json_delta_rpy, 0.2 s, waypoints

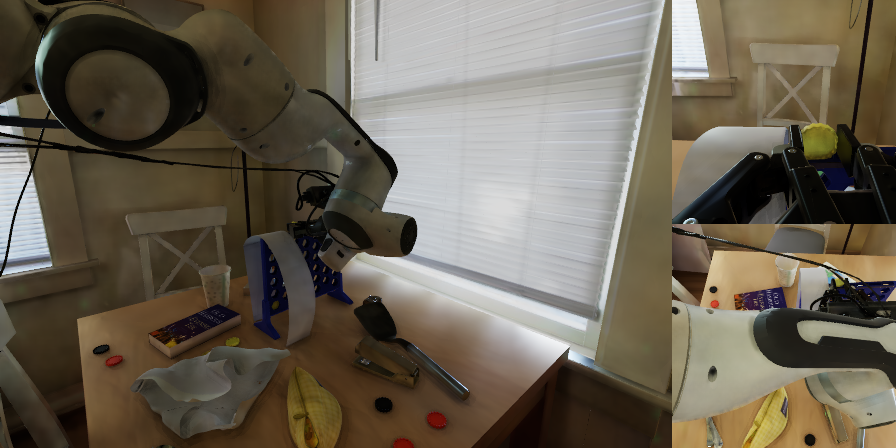R 701 143 261, 2 99 -10, 100 -2 -1, 31. Camera 181 -517 461, 69 69 -23, 70 -71 -1

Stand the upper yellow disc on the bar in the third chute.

{"arm": {"position": {"x": -2.7, "y": -0.7, "z": 0.0}, "rotation": {"roll": -0.3, "pitch": -0.5, "yaw": 0.0}, "grip": 0.00}}
